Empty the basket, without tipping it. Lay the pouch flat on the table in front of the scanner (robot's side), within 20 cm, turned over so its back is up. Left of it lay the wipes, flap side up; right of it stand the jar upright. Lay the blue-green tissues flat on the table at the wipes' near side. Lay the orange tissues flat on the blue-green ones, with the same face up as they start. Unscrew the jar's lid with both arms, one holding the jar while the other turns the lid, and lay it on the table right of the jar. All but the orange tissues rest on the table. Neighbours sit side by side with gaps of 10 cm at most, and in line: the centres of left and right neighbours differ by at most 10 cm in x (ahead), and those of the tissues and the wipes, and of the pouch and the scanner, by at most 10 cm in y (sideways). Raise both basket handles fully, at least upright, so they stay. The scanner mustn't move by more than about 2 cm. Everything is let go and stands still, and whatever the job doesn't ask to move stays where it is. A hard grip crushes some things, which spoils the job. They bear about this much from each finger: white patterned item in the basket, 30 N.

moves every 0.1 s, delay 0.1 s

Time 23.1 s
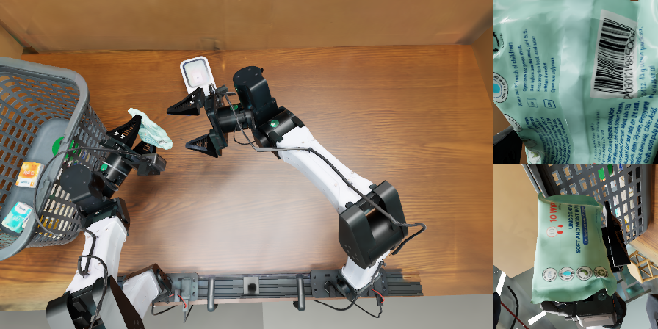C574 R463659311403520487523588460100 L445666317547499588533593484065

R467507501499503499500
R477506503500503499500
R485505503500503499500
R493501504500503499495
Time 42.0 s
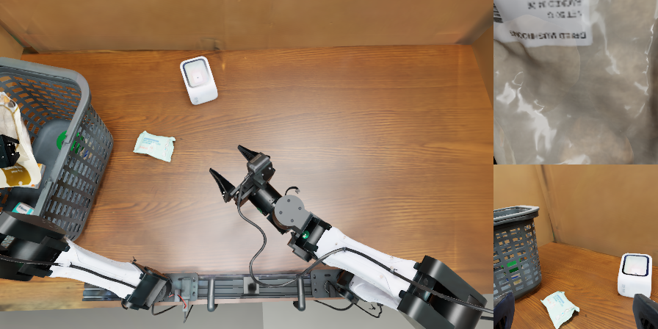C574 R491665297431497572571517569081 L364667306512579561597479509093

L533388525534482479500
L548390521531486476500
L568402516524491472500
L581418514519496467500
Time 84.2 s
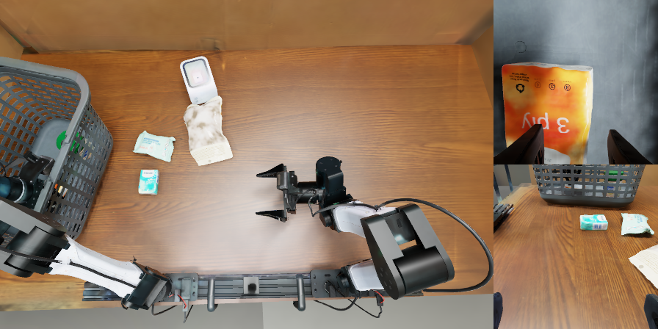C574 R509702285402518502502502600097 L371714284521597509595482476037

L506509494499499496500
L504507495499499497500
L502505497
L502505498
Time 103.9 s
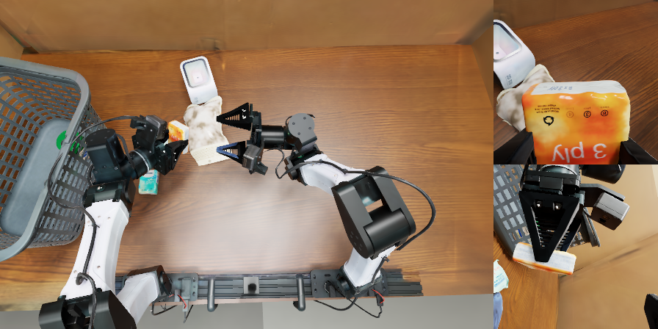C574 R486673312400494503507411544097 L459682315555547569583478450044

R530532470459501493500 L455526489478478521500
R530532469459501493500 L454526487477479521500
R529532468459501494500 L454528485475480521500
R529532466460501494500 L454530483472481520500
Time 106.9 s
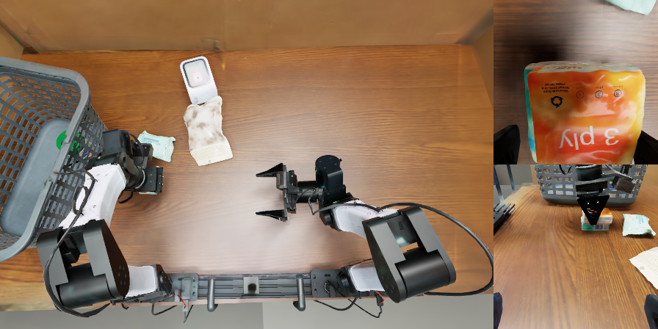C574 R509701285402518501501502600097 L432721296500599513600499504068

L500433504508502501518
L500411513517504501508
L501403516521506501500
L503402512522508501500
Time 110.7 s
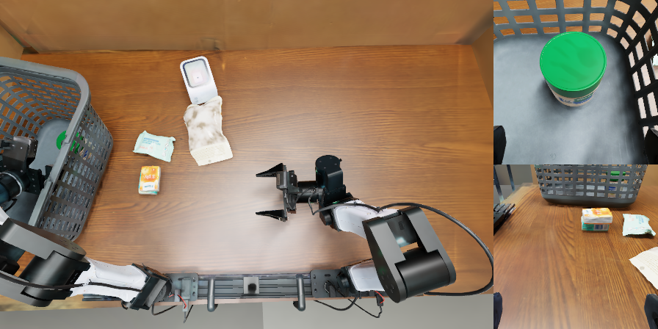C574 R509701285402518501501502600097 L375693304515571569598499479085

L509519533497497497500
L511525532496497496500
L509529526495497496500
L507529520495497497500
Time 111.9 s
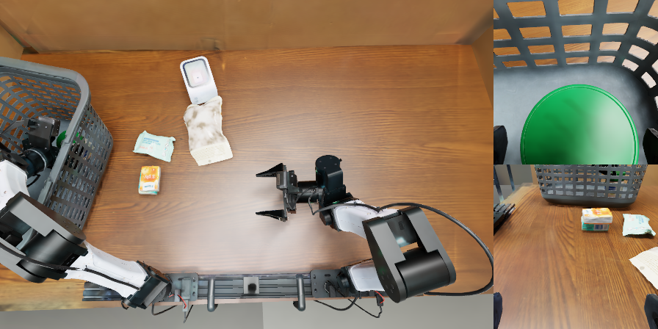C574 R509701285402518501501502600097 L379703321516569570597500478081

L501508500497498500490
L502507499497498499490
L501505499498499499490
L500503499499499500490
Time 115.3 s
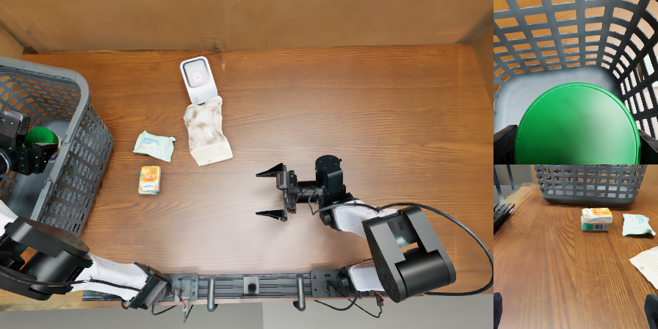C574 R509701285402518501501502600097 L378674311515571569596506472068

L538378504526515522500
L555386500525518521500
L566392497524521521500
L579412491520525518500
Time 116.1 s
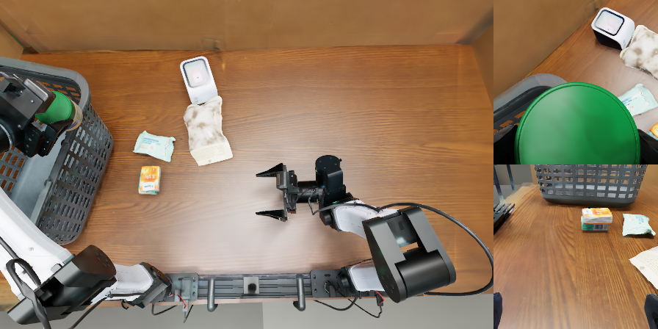C574 R509702285402518501501502600097 L416639311530564571572534439068

L582505477502532503500
L576515477501531502500
L572520476500531501500
L569523474500531500500
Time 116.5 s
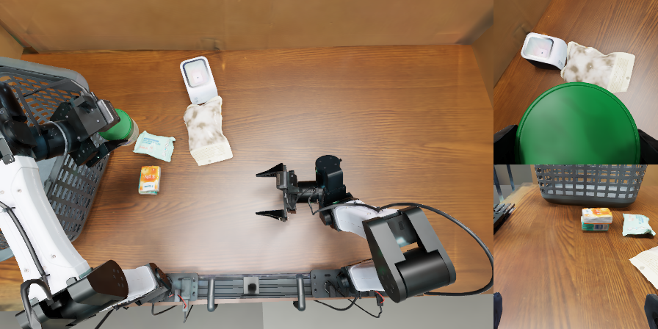C574 R509702285402518501501502600097 L439649306550570552550525417068

L566525474500531499500
L562528475500530498500
L560529476500530498500
L558530478500529497500
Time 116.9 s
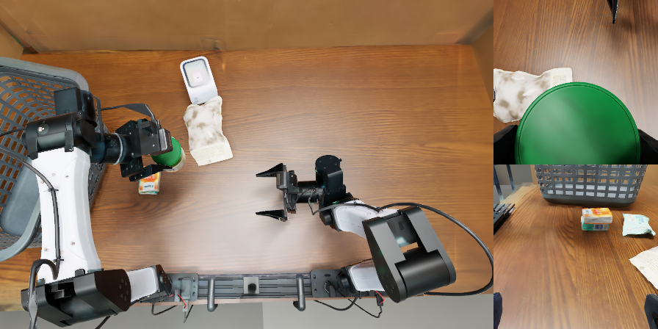C574 R509702285402518501501502600097 L463669297564575517515510402067

L557532479499529495500
L554536481497527494500
L552537481496526494500
L546528485498521493500
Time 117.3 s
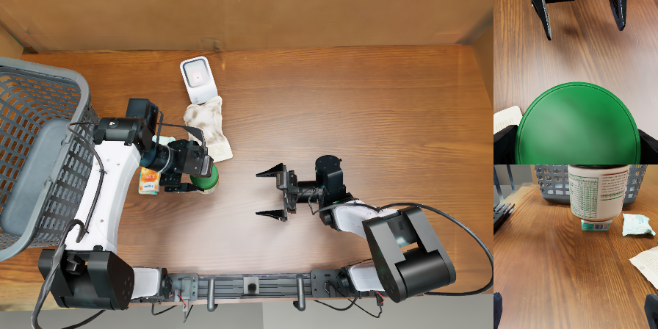C574 R509702285402518501501502600097 L482686289564575488482499402067

L540521488499518493500
L529508494501511492500
L522501498502507492500
L514492502503503492500
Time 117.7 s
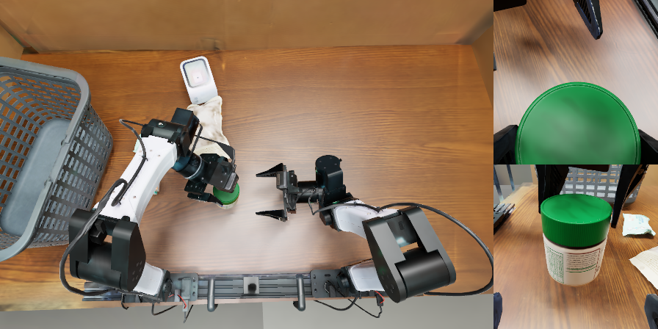C574 R509702285402518501501502600097 L490696284561575473467493406067

L510487504503501492500
L508485505504500492500
L508485506504500491500
L508485506504500491500
L508484505504500492500
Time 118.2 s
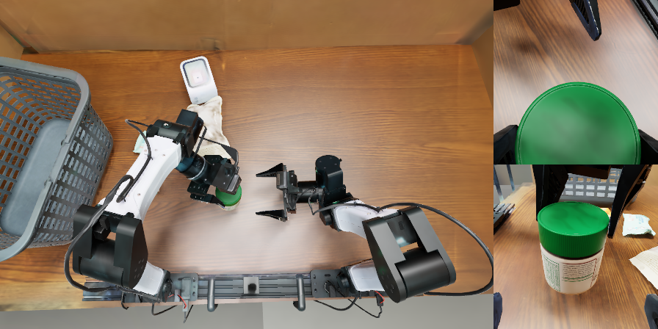C574 R509702285402518501501502600097 L491697284561574472465493407067

L508485505503500492500
L507486506503499493500
L505488505504500495500
L503490505504500497500
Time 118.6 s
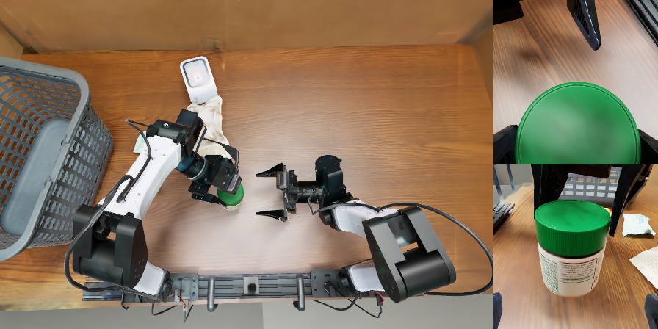C574 R509702285402518501501502600097 L493695284564571472465495407067

L502492504503500498500
L501494503
L500496501
L499497500
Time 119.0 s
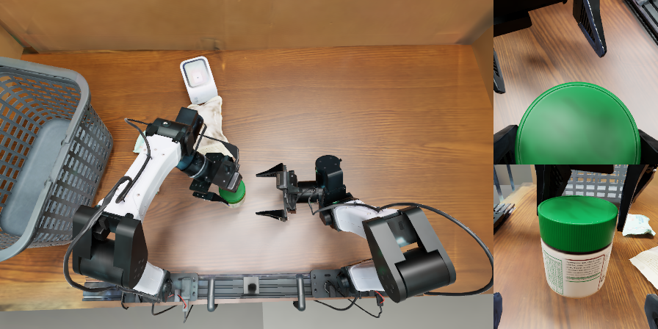C574 R509702285402518501501502600097 L494694285566570473464497407067

L499498500
hold
hold
hold
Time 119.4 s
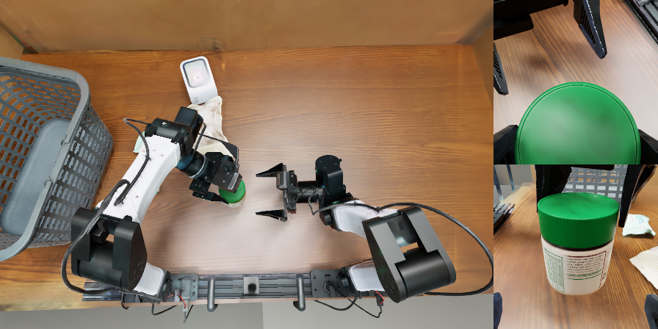C574 R509702285402518501501502600097 L494693285566571474464498407067

R493501502500497500500
R486502505499494500500
R474503507498495500500
R464500506499495500500
R462501503499497500500
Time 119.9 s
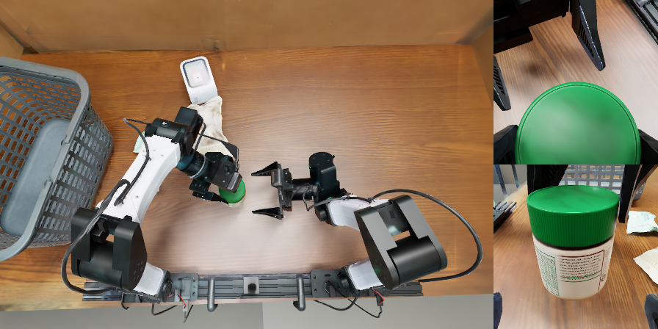C574 R505704286402519497497504600097 L494693285566571474464498407067

R463501503500499500500
R471499503500500501500
R478497503500500501500
R487496503501500501491
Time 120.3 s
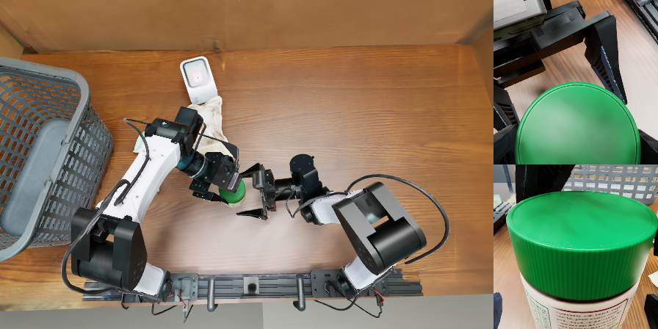C574 R495706285402519494494503600097 L494693285566571474464498407067

R491494503502499501491
R493494503502499501482
R493494503502499501482
R493494502501499501482
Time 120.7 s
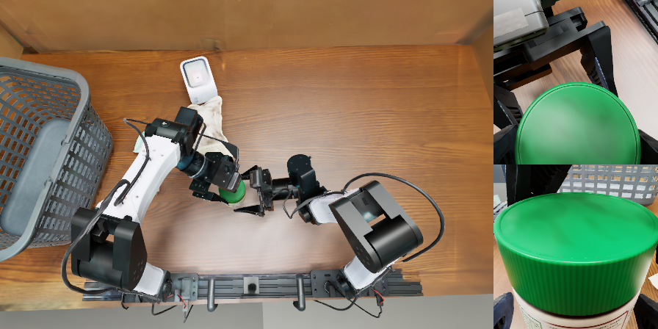C574 R494705285402519494494503600078 L494693285566571474464498407067

R493494502501499501482
R495496500501499501482
R496496500501499501482
R496496500501499501491
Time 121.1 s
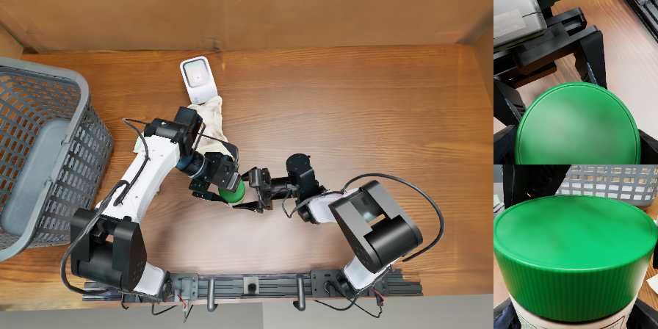C574 R493705286402519494494502600067 L493693285566571474465499407067

R497496500500499501491
R497497499500499501491
R498497499
R498497499
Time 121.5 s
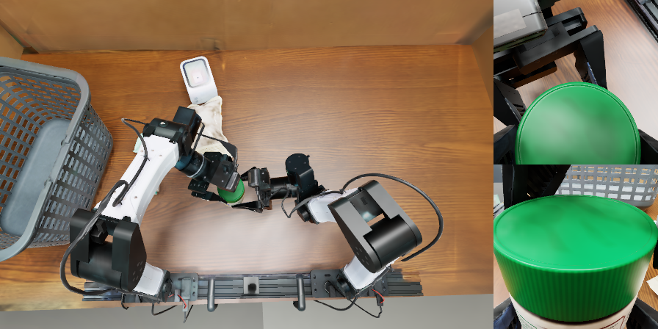C574 R493705286402519494494502600067 L493693285566571474465499406067

R499497500
R499497500
R499497499
R499497500
R499497499 L502501500
R499497500 L501501499495490502500
R499497500 L501501497491479503500
R500498499 L500503497490467504500
R500500498 L499506496488459503500
R501500497 L498507497488455503500
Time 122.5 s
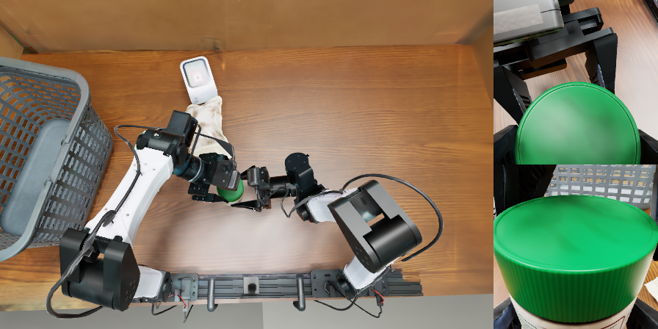C574 R492704286402518494494501600067 L493692286568572488484499401067

R501501497 L497509499489454503500
R501502495 L495509500490453502500
R501502495 L494510502492452502500
R501502495 L492509503493452501500
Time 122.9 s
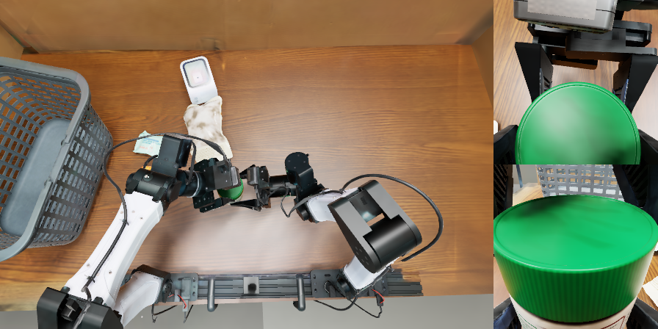C574 R492704287402518495495501600067 L492692286567572519527500404067

R502503495 L490509506495451501500
R502503496 L489507507496451500500
R502503497 L488506509498450499500
R502503498 L488504510500450498500
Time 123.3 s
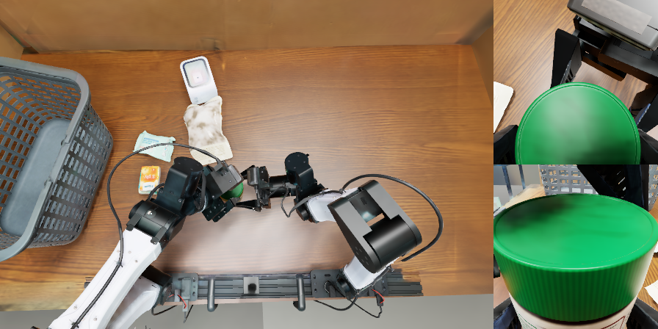C574 R492703286402517493494502600067 L492691286553572544564500423067

R502503499 L488502510502449497500
R501502499 L490502509502452496500
L492502507503455496500
L496497505501466498500
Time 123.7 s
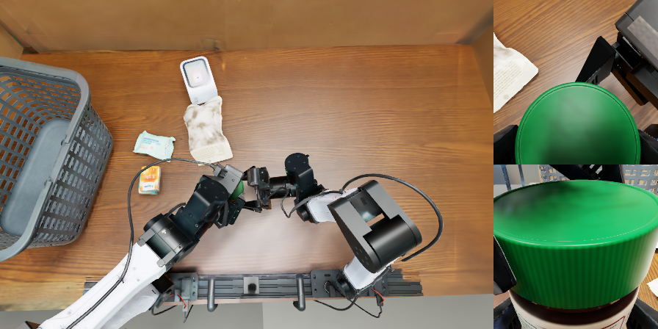C574 R492704286402518494494503600067 L492691286531571563589501455067

L499490503500476499500
R500499502 L501484504501486499500
R501499503 L502484504501493500500
R501499504 L502490504501496500500
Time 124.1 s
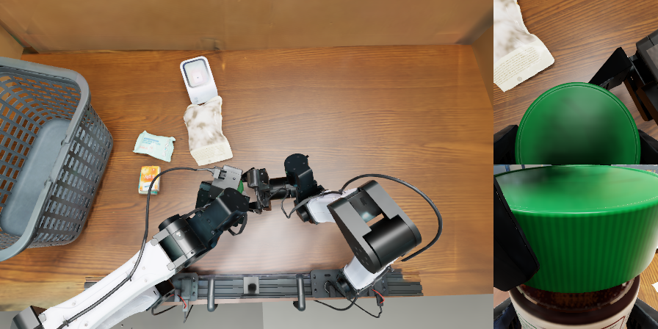C574 R492704285402518492492504600067 L492688285518572567596500474067

R500499504 L501497503
R501499504 L497505501500498503500
R501499504 L497506501500498503500
R501499504 L497506501500498504500
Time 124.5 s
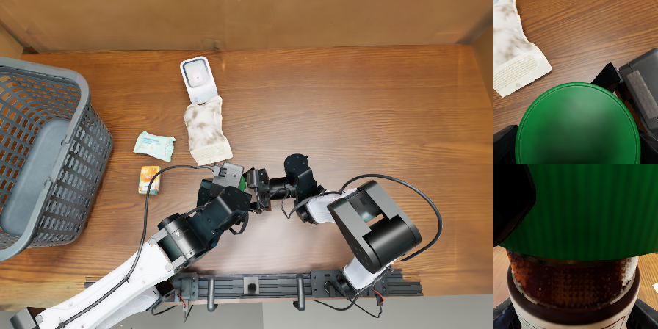C574 R492704284402518492492503600067 L494685286520571568597498474067

R501499504 L497506501500498504500
R501499504 L496506502500498503500
R500499503 L496504503500497502500
R500499503 L496503502501498502500
R500499502 L497502502
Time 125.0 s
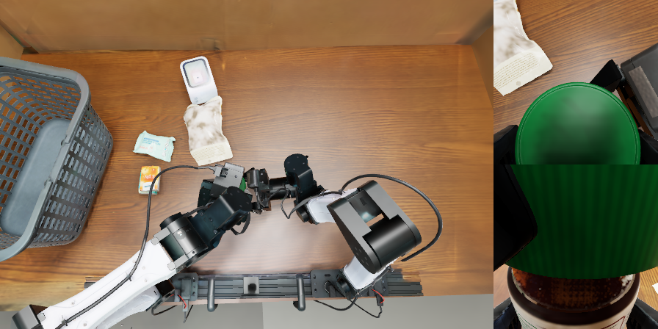C574 R492704285402518492492503600067 L494686286518572567597499475067

L498502501
L499502500
L499502500
L500502499
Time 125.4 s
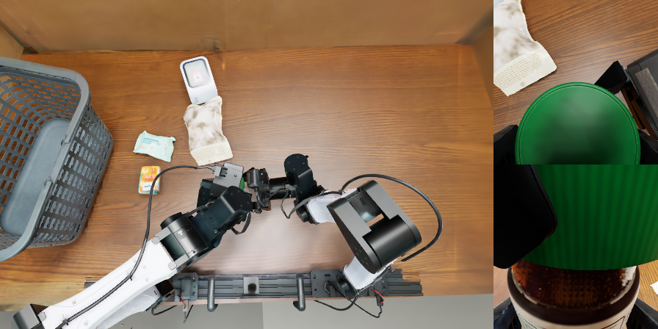C574 R492704285402518493493502600067 L493685286517571568597500476067

L500502499
L500502499
L500502499
L500502499
L500502499
L500502499
L500502499
L500502499
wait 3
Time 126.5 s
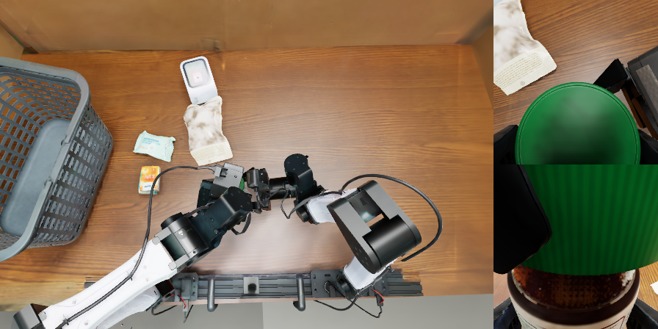C574 R492704285402518493493502600067 L493686286516571568597501476067

hold
R504500509501501500490
R507501518502502501490
R515504538502505501490
R521511550500507500490
R524513559499508500490
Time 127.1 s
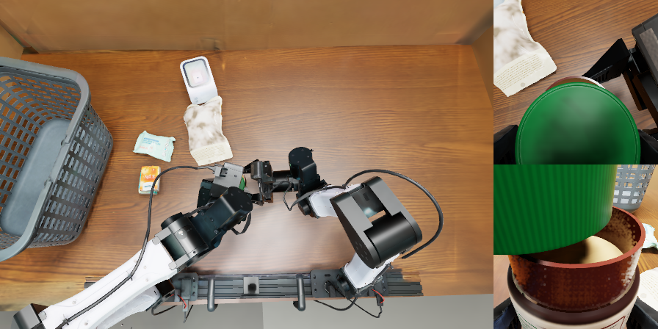C574 R495704294402517499499500600067 L493686286516571569597500476067

R525516558498508500490
R523519553497507499490
R522519550496507499490
R518520540497505500490
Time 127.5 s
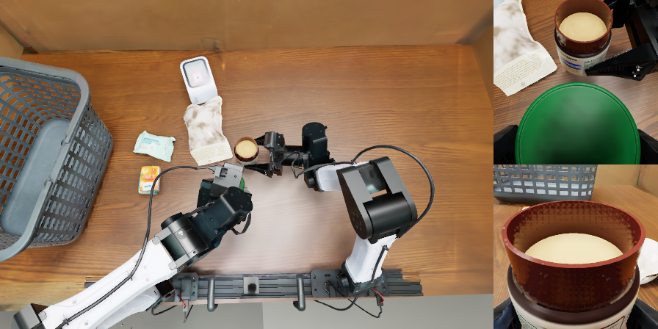C574 R503706316402518512512499599067 L493686286516571568597501476067

R515522533496504500490
R510530519495502500490
R507535510495500500490
R503539502496499500490
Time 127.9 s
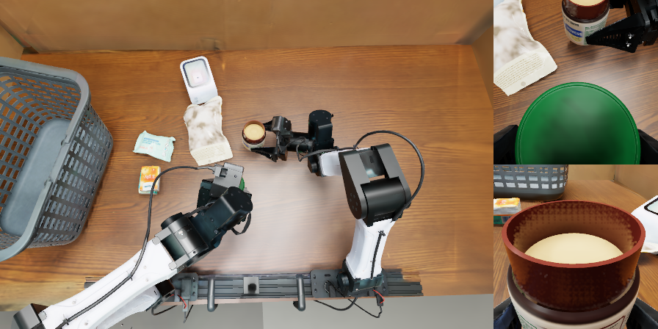C574 R508711328403518518519499598067 L493686286516571568597501476067

R502539498497498500490
R501532497497498500490
R501525496497498500490
R501516497
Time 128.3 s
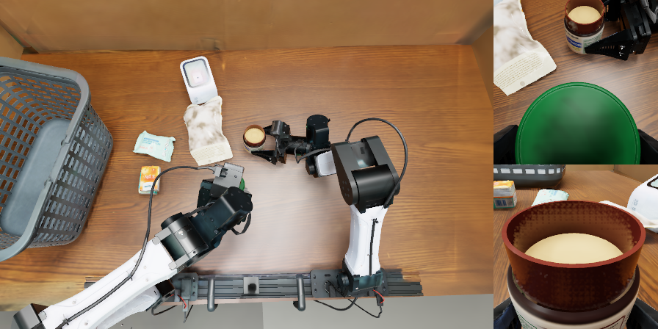C574 R508720329403518518519501598067 L493686286517571568597500476067

R501512496
R501511496498498501526
R501511496498498501526
R502513495497499500515
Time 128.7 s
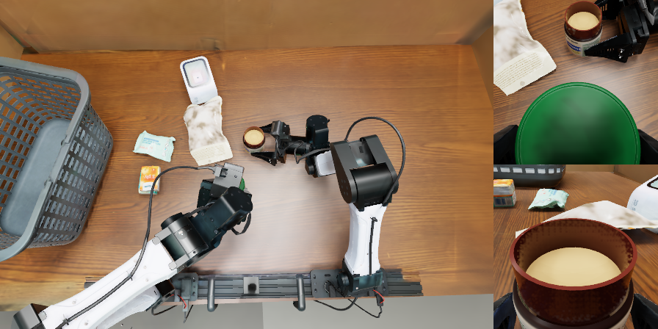C574 R508720329403517518518499598084 L493686286517571568597500476067

R502516494495499499500
R502514495495500499500
R502510496497500500500
R501506497
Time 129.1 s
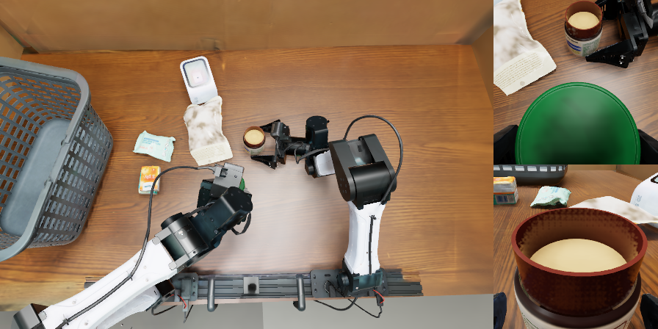C574 R508722329403518517517501598092 L493686286517571568597500476067

R501503498
R501501498
hold
R500501498
R500501498
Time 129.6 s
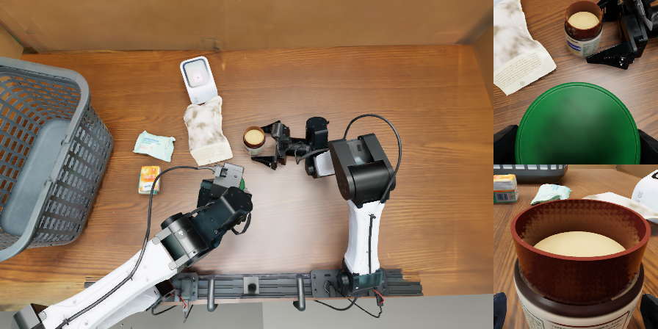C574 R508723328403518517517501598092 L493686286517571568597500476067

hold
hold
hold
R509497496502498500500
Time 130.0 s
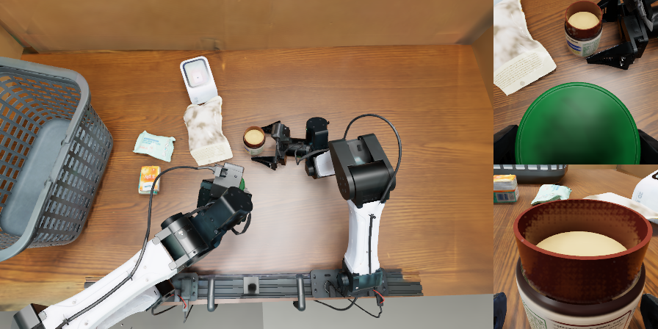C574 R508723328403517517517501598092 L493686286517571568597500476067

R517494493505497500500
R537490491505499500500
R552486492505502500500 L500501500
R564479495503510499500 L507505503498503501500
